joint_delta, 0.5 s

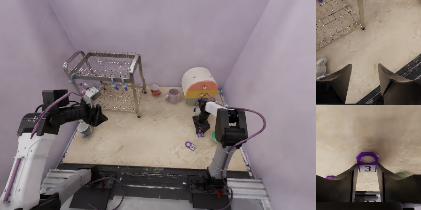R joints -1 114 75 -51 0 -8, 321 -316 13, -1 -1 -100, 13 -99 1, 39. L joints 4 57 76 -62 31 25, 238 244 307, 66 -47 -58, -58 -81 1, 55. Camera -91 -47 801, 63 4 -78, 4 -100 -1

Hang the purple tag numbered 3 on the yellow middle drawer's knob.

R489403499536478495489 L500500500500500500499
